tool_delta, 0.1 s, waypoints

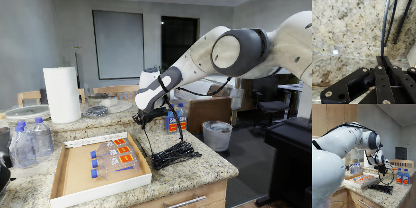R -77 360 893, -16 92 35, -89 2 -45, 6. Camera 438, 0 25 97, 100 1 0

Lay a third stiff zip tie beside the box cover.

R494501544498496500494
